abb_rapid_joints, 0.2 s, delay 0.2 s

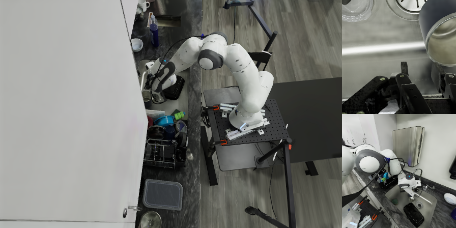R joints -37 46 9 -111 26 182 -42, 598 -356 146, 41 -14 -90, 32 95 0, 35. Camera 524 559 1489, -5 -44 -89, -99 12 0
MoveAbsJ [-37.0,45.8,8.8,-111.1,26.1,181.7,-41.7], vmax, fine, tool0;
g_MoveTo 35.1;

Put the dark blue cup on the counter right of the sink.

MoveAbsJ [-34.2,45.8,7.4,-112.9,28.6,183.1,-38.0], vmax, fine, tool0;
g_MoveTo 34.9;
